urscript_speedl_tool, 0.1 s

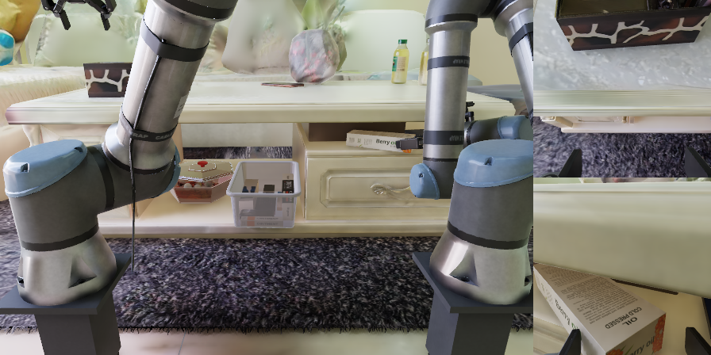R 395 254 1018, -37 28 88, 92 0 39, 88. L -409 -44 926, -3 88 48, 100 3 1, 88. Camera 277, 0 33 94, 100 1 0

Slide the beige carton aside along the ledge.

speedl(in_tool([0.006, 0.010, 0.013, -0.19, 0.02, 0.06]), a=5) # right
rq_move(0) # right
speedl(in_tool([0.000, 0.000, 0.000, 0.00, 0.00, 0.00]), a=5) # left
rq_move(0) # left
